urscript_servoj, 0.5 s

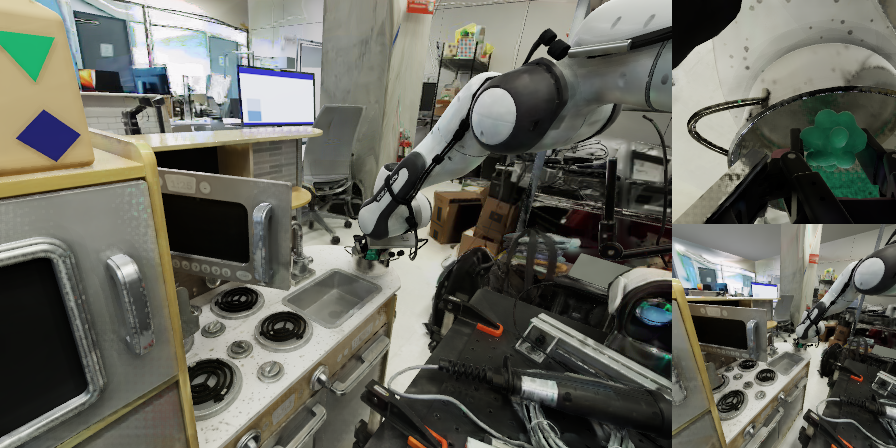R joints -24 80 -6 -62 -1 165 15, 710 -384 41, 30 -24 -92, 61 79 -1, 39. Camera 202 413 511, 59 -72 -36, -76 -65 5
servoj([-0.4195, 1.4015, -0.1052, -1.0822, -0.0100, 2.8760, 0.2590])
rq_move(136)

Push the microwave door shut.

servoj([-0.4274, 1.4197, -0.0988, -1.0522, -0.0067, 2.8704, 0.2624])
rq_move(90)
